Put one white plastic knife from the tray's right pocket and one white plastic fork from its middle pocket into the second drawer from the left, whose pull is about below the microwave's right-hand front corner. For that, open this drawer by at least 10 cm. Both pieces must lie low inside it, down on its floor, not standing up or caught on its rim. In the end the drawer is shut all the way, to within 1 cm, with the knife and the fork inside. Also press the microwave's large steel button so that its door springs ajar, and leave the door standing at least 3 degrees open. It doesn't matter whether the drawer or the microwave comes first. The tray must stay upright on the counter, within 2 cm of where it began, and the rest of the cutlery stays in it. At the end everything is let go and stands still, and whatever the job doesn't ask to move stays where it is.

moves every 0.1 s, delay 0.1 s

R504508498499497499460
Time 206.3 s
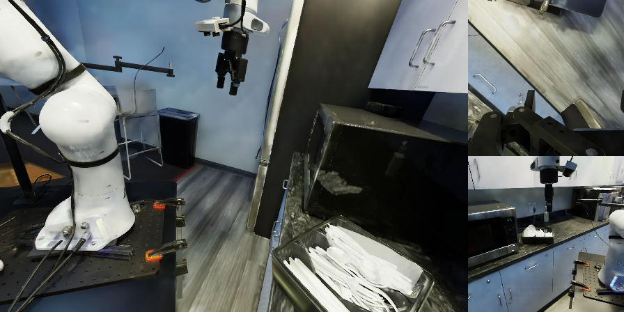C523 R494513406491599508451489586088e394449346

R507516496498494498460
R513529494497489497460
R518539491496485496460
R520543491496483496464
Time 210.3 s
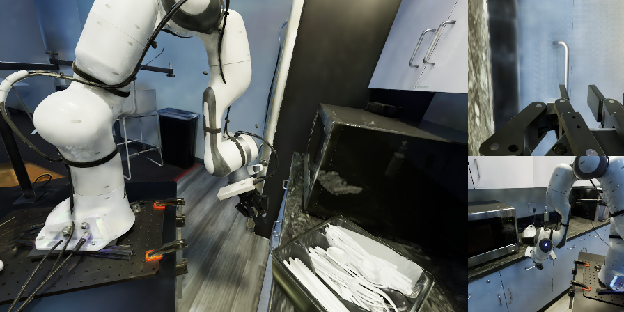C523 R542622381551578464425561526027e471467375

R523528491498500496500
R522526492498500497500
R520522492499500497500
R520519492499501497500
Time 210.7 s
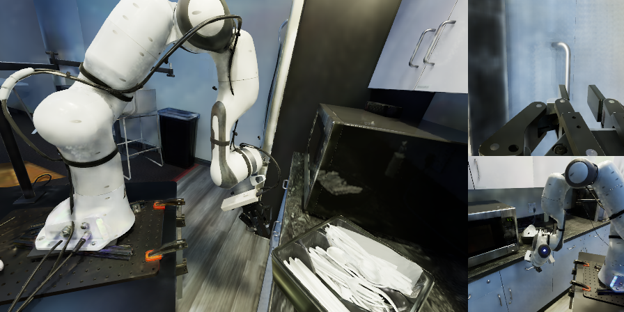C523 R546630379552577463426562525027e477474377

R519516491
R517514492
R515511492
R514510493
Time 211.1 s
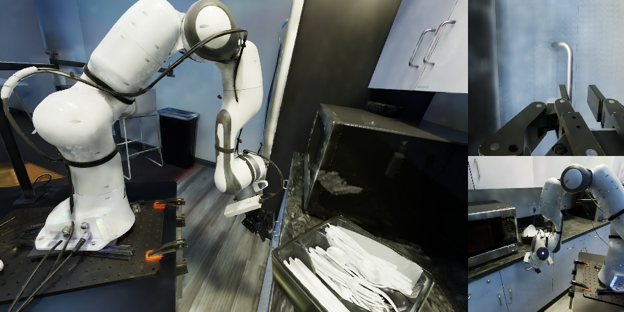C523 R549634378552577463426563525027e481478377

R513508493
R513508493
R512507493
R510505494
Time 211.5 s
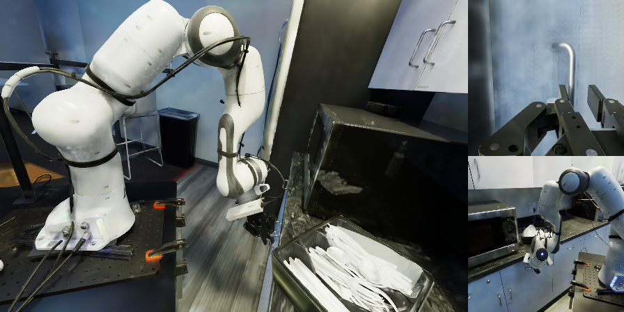C523 R551637376553576463426563525027e483481377

R509503495
R508501496
R507500496
R506500496
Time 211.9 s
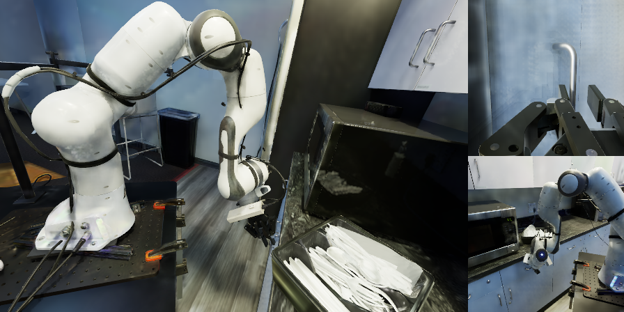C523 R551638376553576462426563525027e483482377

R506500496
R505500497
R504500498
R502500499
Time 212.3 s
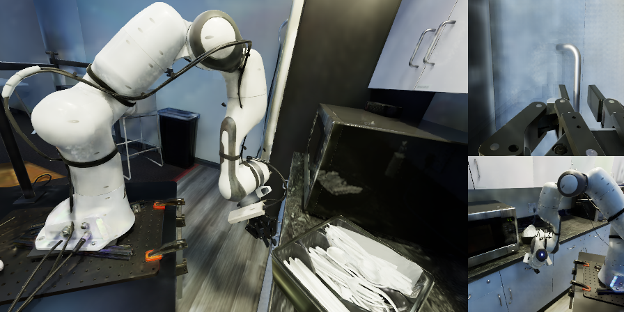C523 R553638375553576462427564525027e484482377

hold
hold
hold
hold
R499499501500499500473
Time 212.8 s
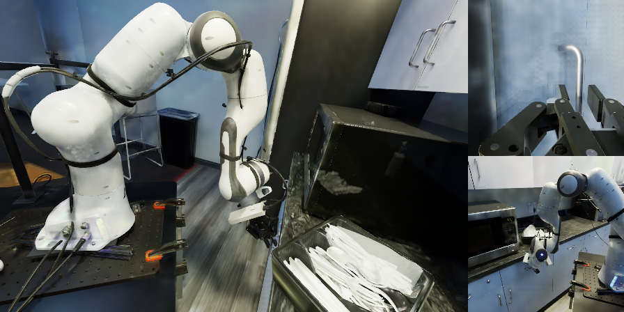C523 R553638375554575462428564525027e484482377

R499499501500499500473
R499499501500500500477
R500499500500500500487
R502497500500500500493
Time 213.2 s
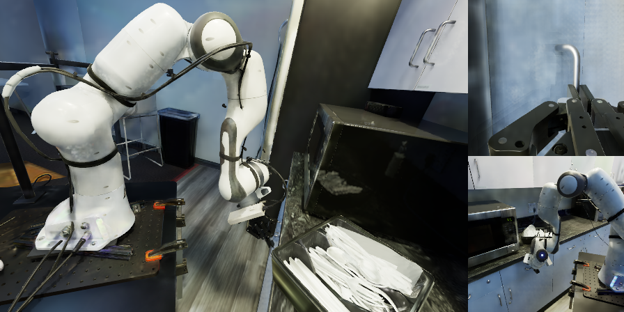C523 R552638375554576463427564525008e484482377

R502497500500500500492
R502497500500500500492
R502497500
R502497500
R502497500
R502497500
R494497502
R486497505
R472497509501500501492
R458497514
R454497515
R444497519501500503492
R437497521501500503493
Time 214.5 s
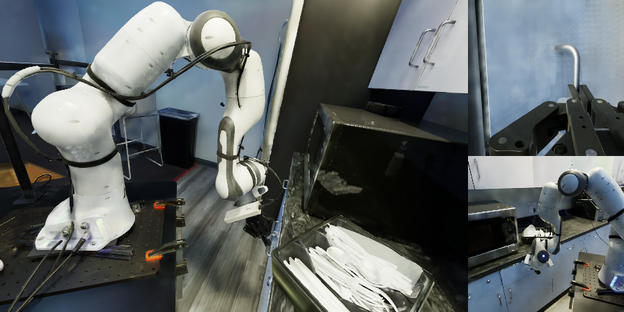C523 R547638377553576462427564525008e483481378

R443497519501500503492
R440498520502500503492
R439498520502500504492
R445498518501500503492
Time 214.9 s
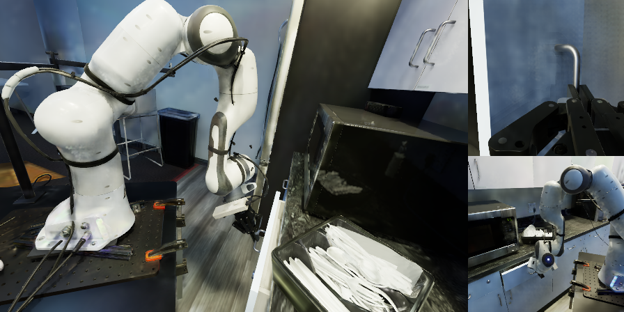C523 R536638381552577463426562525008e480478380

R446498517501500503492
R449498516501500503492
R453498514501500503492
R457498513501500503492
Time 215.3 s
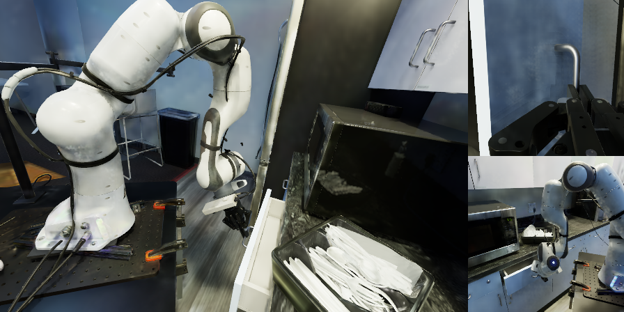C523 R527638384551578464425561526008e478477382

R461498512
R467498509
R470498508
R471498508
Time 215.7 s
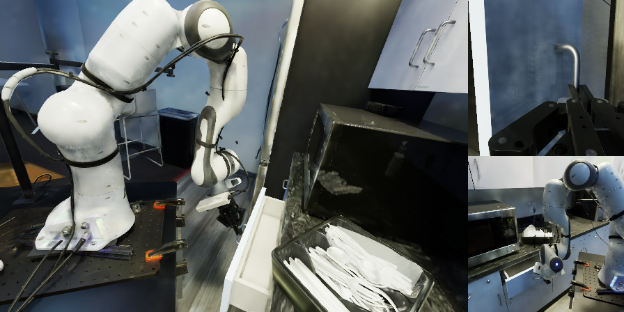C523 R522638386550579464425560526008e476476383

R471498508
R470498508
R470498508
R471498508
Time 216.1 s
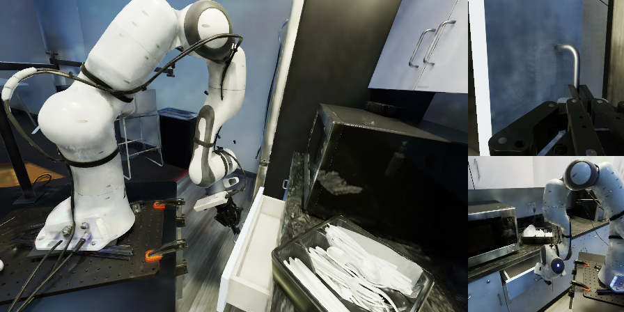C523 R520638387550579464425560526008e476475384

R474498507
R477498506
R479498505
R480498505
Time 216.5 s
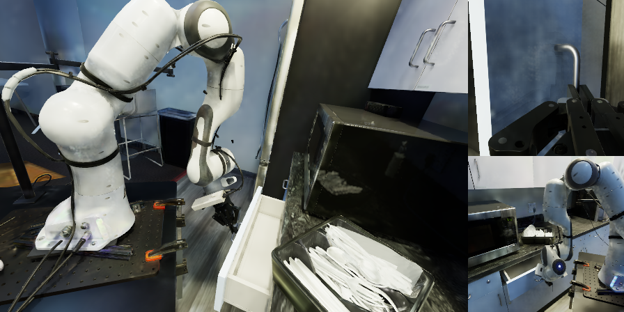C523 R518638388550579464424560526008e475475384

R481498504
R485498503
R489498501
R489498501
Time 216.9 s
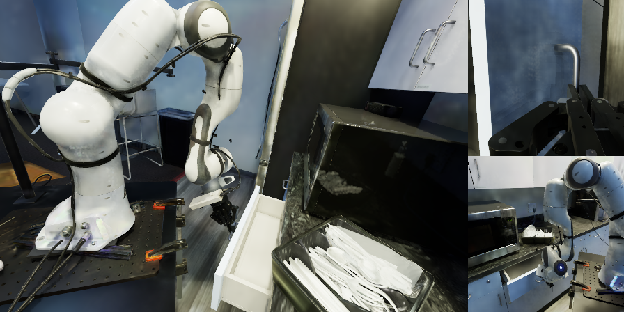C523 R516638388550579464424560526008e475475385

R489498501
R489498501
R489498501
R489498501
R489498501
R489498501
R489498501
R489498501
R494498500
R500498498
R500498498501500502518
R499498498501500502518
R500498498501500502517
R502499497500501502507
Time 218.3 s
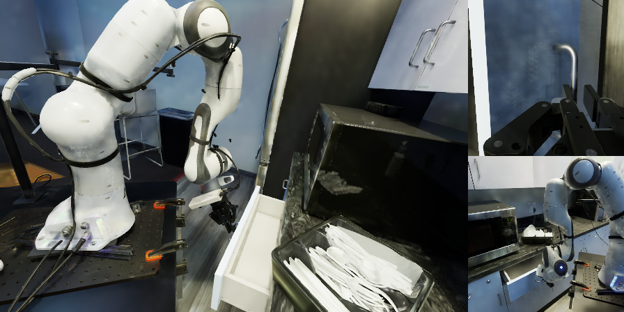C523 R515638389550579465424560526026e474474385

R504500497
R505502497
R505502497
R505502496
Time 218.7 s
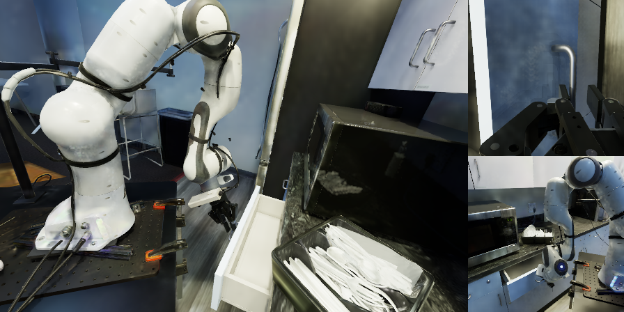C523 R514637389549579464424559527026e474473384

R506502497
R505502498
R504502499
R499498501
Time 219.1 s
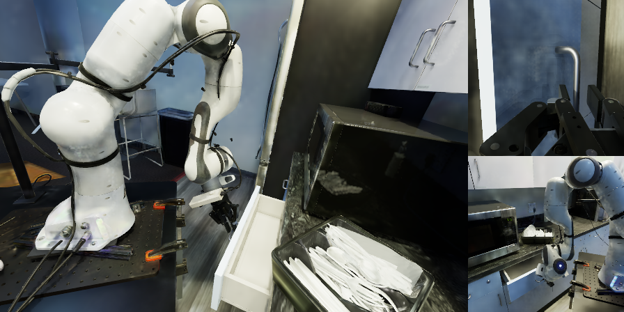C523 R516637388549580464423559526026e474473384

R495495503
R489483506501502500500
R485471508502503499500
R482458506504509499500
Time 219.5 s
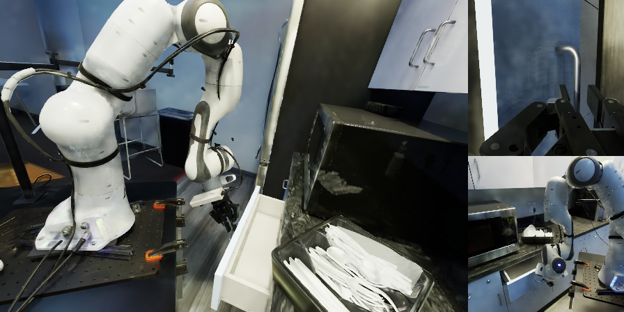C523 R515636389547581464423557529026e472471383

R480449501505514498500
R481443494506519498500
R483440489507521498500
R484440484507523498500
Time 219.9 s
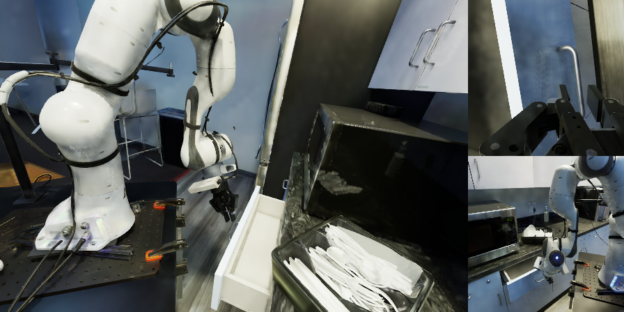C523 R512623390540583461430556546026e463462379

R484441481508524498500
R489445474508525498491
R493448468508525498491
R500452460507525498494
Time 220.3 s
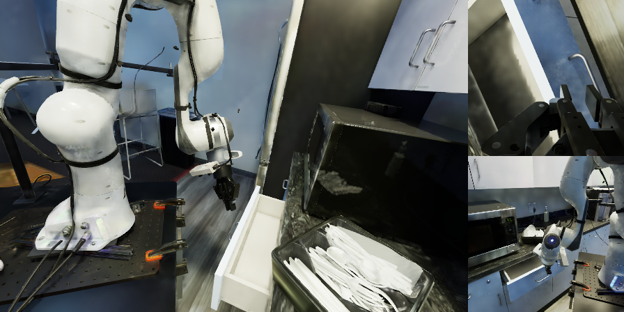C523 R511607386531586459446551567016e449452370

R505456454507525499500
R509459450507525499500
R510461449508525499500
R510463450508525499500
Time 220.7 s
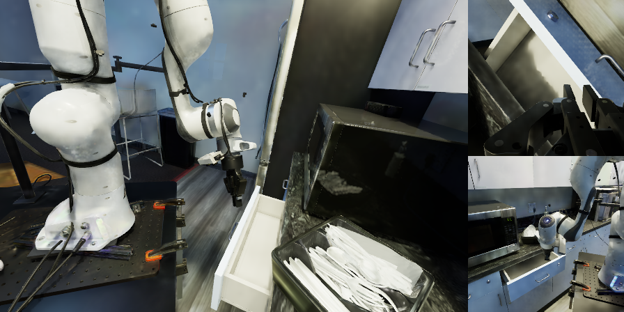C523 R517594373521589460467545583016e438447363

R510464451507525500500
R510465452507525500500
R511464452506525501500
R512464452505525502500
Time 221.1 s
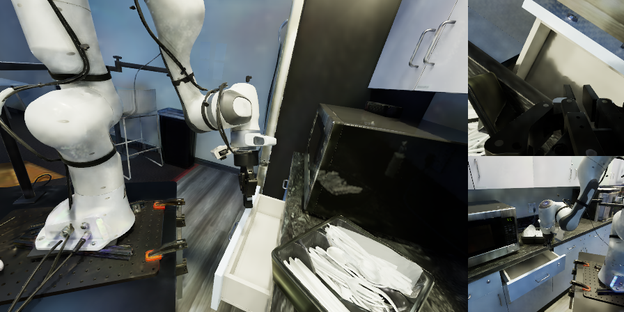C523 R523584359513593466491535593016e430445357

R513464452505525502500
R514471455505525503500
R514477457505526504500
R508488469503519505500
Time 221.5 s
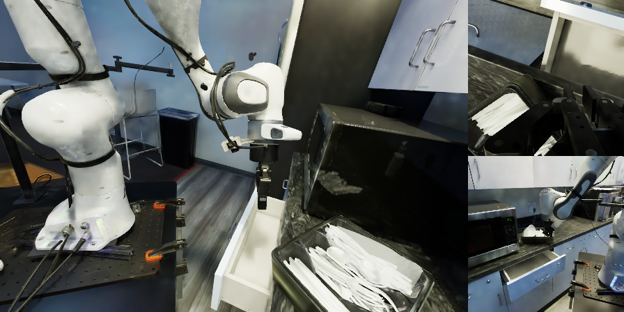C523 R529573346507596472516526595016e427445354

R510496471503519505500
R513503472504521505500
R518507467505524506500
R521508463506526506500
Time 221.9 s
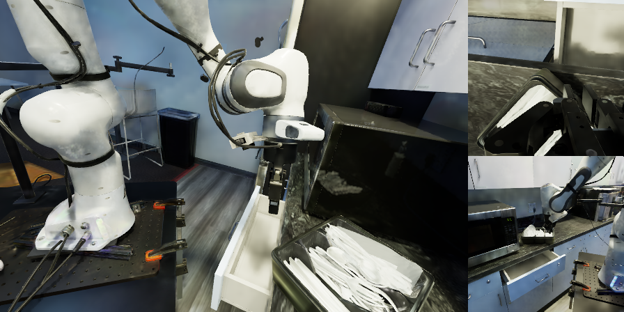C523 R534570337504598479534519592016e430446353

R524509462506527507500
R524510464506527507500
R525511465507527507500
R525512465507527507500
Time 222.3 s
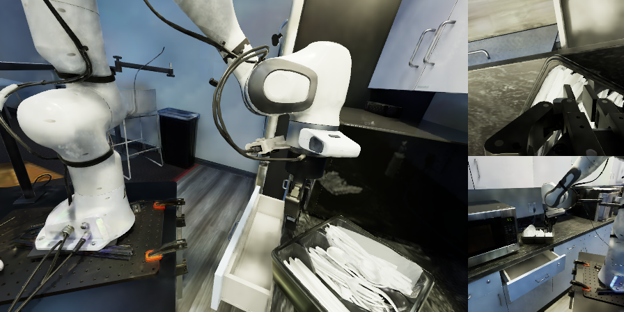C523 R542570325500599487557511582016e439448352

R524518465507525507500
R523523465506524507500
R517524474505519508500
R513531480504515508500
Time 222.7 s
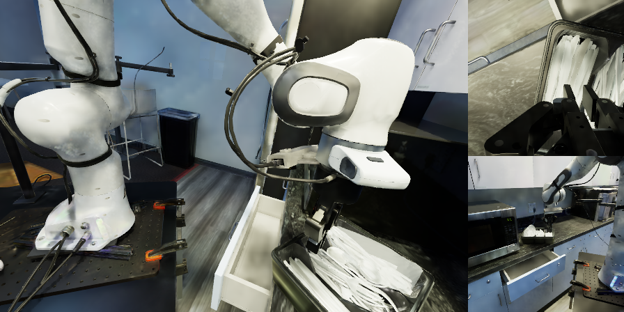C523 R550572312498600495574504567016e450451350

R510534486504512508500
R506534491503510507500
R502534496502507507500
R500532500501505507500
